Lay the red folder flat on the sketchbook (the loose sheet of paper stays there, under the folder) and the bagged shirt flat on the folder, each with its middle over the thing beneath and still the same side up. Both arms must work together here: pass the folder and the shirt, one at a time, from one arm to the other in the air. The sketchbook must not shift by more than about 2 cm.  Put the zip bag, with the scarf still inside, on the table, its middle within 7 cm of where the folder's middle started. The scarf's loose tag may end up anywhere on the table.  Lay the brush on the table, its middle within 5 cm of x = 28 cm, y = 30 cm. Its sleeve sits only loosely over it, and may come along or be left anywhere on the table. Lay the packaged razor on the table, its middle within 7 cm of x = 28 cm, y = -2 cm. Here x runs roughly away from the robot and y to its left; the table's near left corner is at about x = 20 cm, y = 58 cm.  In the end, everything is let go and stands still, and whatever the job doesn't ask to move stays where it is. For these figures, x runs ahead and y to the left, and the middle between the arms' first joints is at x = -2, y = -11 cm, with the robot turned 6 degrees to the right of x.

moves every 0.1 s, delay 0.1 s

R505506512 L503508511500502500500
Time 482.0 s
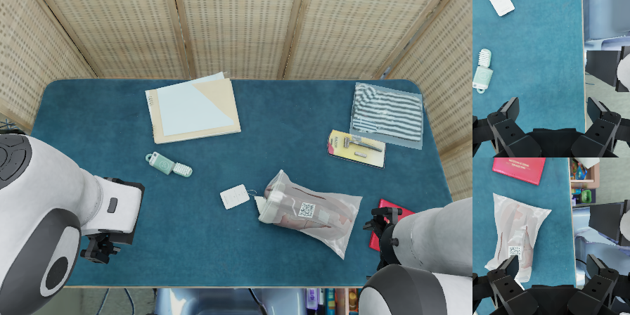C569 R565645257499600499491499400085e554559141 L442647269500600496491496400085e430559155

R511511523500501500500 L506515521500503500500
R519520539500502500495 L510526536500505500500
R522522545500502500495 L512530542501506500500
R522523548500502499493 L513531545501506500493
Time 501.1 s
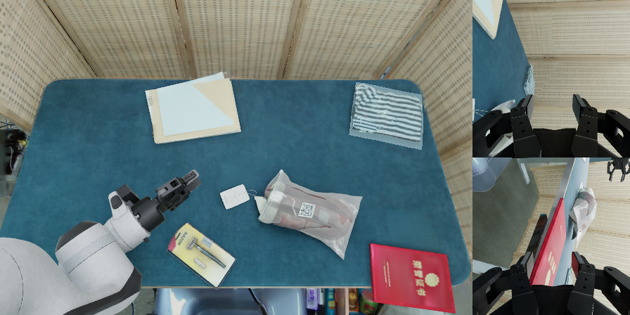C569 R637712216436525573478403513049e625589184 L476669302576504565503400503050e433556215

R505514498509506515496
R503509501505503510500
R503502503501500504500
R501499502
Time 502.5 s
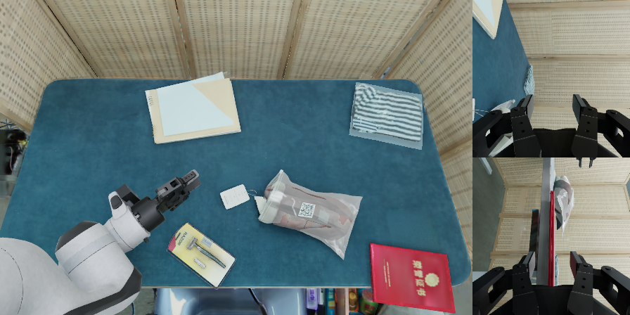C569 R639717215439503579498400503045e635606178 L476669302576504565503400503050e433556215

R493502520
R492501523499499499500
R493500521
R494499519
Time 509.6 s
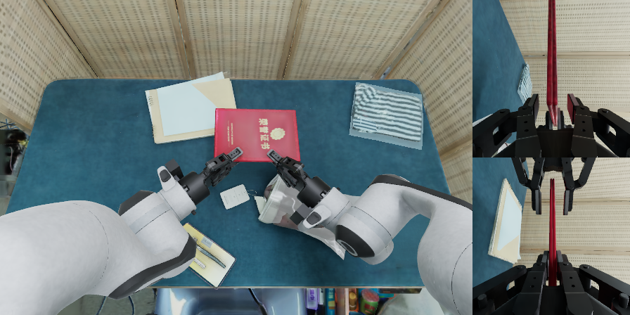C569 R523670318430504571498400503009e572563216 L502670318577503564503400502033e444561225

L501501500500500500472
L501501500500500500482
L500501500500500500490
L500502500500500501490
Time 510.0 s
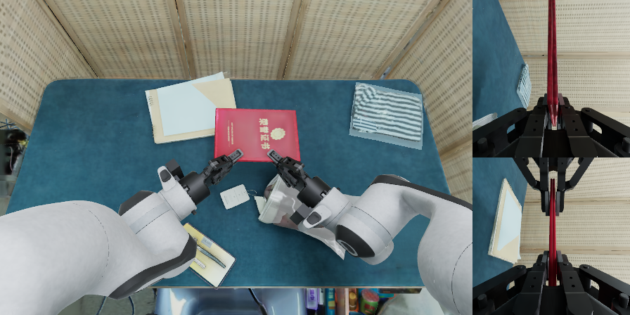C569 R523670318430504571498400503009e572563216 L502670318577503564502400502010e444561225

L500502500500500501490
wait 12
R500500500500499500526
R500500500500499500526
R500500500500499500525
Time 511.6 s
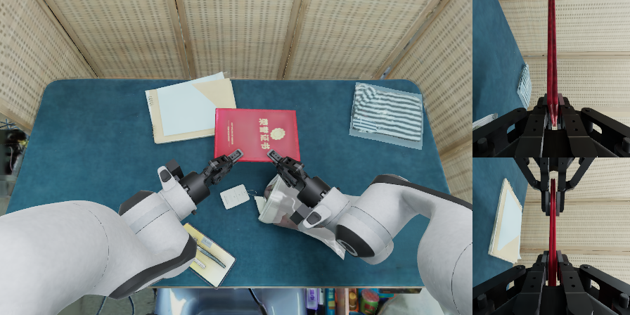C569 R523670318430504571498400503014e572563216 L502670318577504564503400502010e444561225

R501500500500500501516
R502502500499500500507 L501497500
R502503500 L500495501
R502502500 L499496500
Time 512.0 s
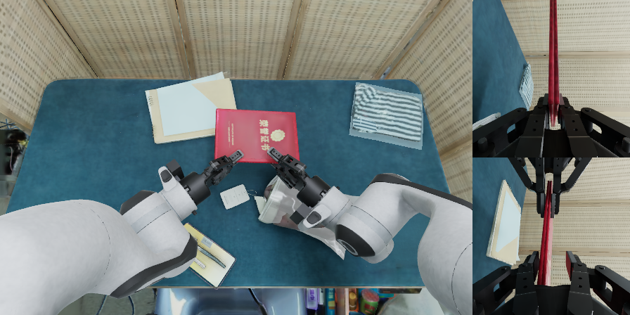C569 R522670318429503570498400503035e572563216 L502671318577504564504400502009e444561226

L499498500
hold
hold
hold
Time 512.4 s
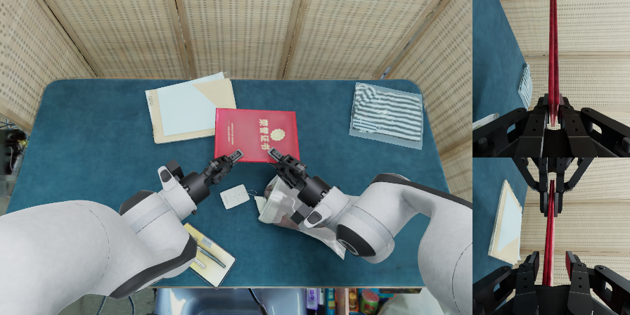C569 R523670318429504570498400503035e572563216 L502670318577504564503400502009e444561225

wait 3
R508500494
R516500487
R527498478 L490504510498499499491
R530497473 L480509519496498499491
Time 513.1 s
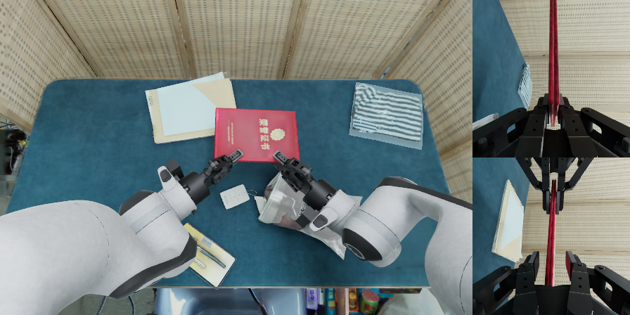C569 R527671315429504570497400504035e573562214 L502670318576504564502400503009e443561226

R536499483499504500500 L468517533493497500491
R540502495496507499500 L464520538491496500491
R544505512493511498500 L463520541491496500491
R547506521491514497500 L464519540491497499491
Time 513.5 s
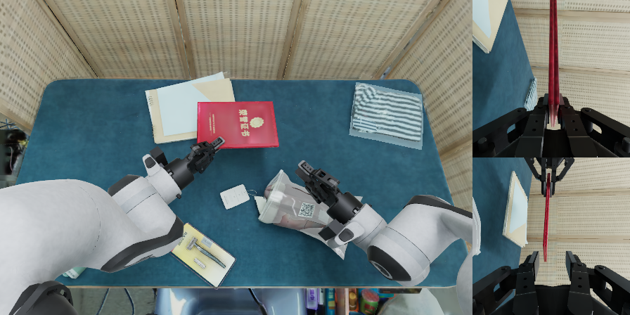C569 R544671310435508576497400508035e574560209 L488676331573510568501401513009e442565233

R550506525490516497500 L464520539491497499491
R549507524490516497500 L463520540491496500491
R550507524490515497500 L463520540491496500491
R549508525490515497500 L464520540491497500491
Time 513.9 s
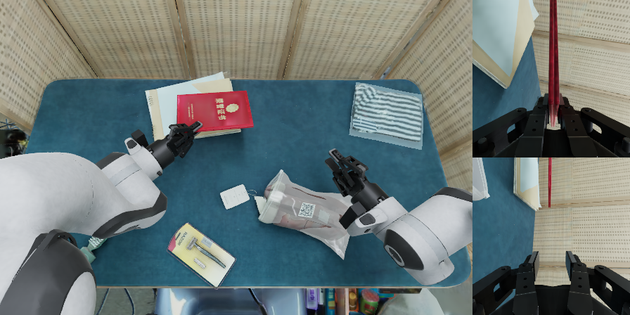C569 R566674320454522586496403523035e574560208 L471684348568518571498404526009e439571242

R549509525490515497495 L464521539491497499491
R549510525490516497495 L464521538491496499491
R549510524490516497500 L476521528494497500491
R549510524490516497500 L486522518497499500491
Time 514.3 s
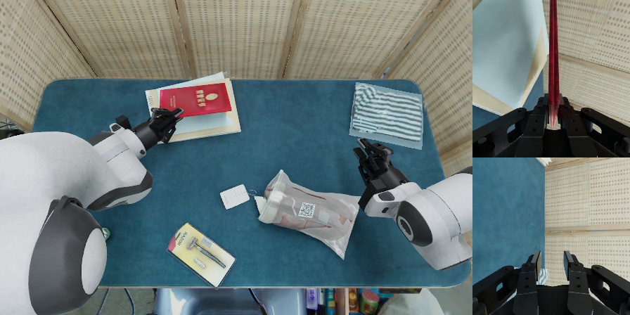C569 R588677330476537590499408538030e576562211 L456692363565526572495408538009e436580251

R545513523490515497500 L497524506
R543516522489515497500 L499524502
R539519520492512497500 L500517501
R536520519495509498500 L501512502
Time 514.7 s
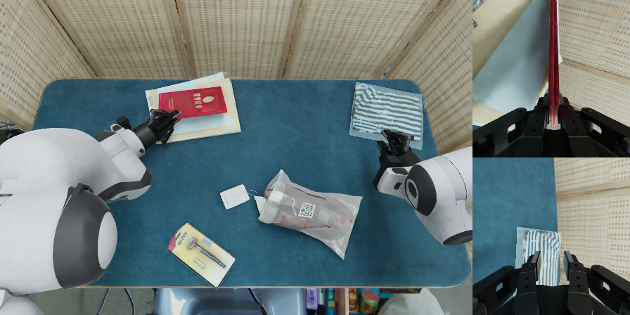C569 R607683338497551586505414551030e580568219 L454701365565527571495408539009e435586256

R534525515496507499500 L500508501499500501531
R532528514496506498500 L500507501499499501531
R527527515496505498500 L500506500499499501529
R525529513496506499500 L501502501500500500521
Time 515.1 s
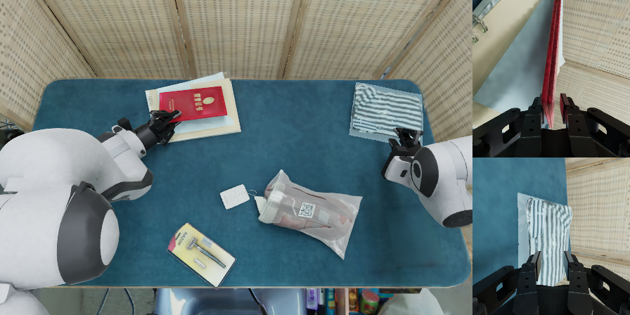C569 R622693344507556583509417555030e586577229 L453703365564528572495408540024e435588257

R526529512496506499500 L501505500493500499512
R527529513496506498500 L501508500487500497500
R520523511497505499500 L501508501484500498500
R514516509498504499500 L501507500485500498500
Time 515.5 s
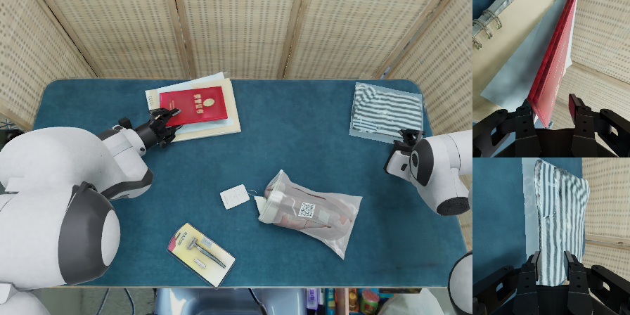C569 R633705349515560578512420559030e589588237 L454705365565534568492414551041e436588257

R505506504 L501508499485501498500
L501507499485501497500
R498500500 L501505494491500499500
R498500499 L502503487
